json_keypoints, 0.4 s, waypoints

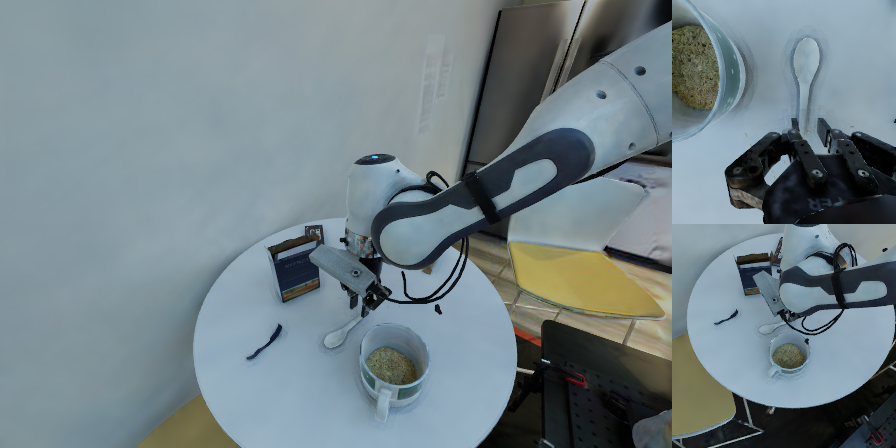R 611 88 38, 3 10 -99, 97 -24 0, 30. Camera 427 467 532, 45 -71 -53, -86 -51 -3
{"arm": {"points": [608.0, 76.3, 157.7, 586.8, 94.2, 38.3, 635.6, 82.3, 38.3]}}

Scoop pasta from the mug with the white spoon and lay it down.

{"arm": {"points": [608.3, 77.3, 132.2, 586.5, 94.8, 12.9, 635.1, 82.6, 12.7]}}
